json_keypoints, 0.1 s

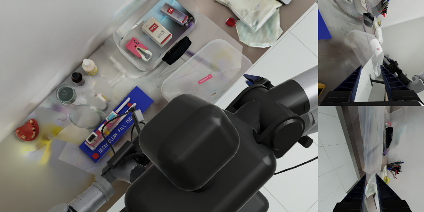R 101 -402 91, 80 -2 -60, 59 -7 80, 29. L 185 -146 92, 14 -94 -32, -16 -34 93, 58. Camera 55 67 1439, 14 -13 -98, -69 -72 0
{"right": {"points": [4.7, -398.6, 162.7, 86.4, -399.8, 71.6, 115.3, -403.3, 110.5]}, "left": {"points": [167.5, -33.3, 130.2, 178.3, -159.0, 127.9, 191.1, -132.3, 55.6]}}

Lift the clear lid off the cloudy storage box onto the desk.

{"right": {"points": [-16.5, -399.7, 119.0, 83.3, -404.1, 51.7, 93.0, -405.4, 69.2]}, "left": {"points": [169.4, -34.3, 132.8, 182.0, -160.0, 132.0, 193.7, -133.5, 58.4]}}
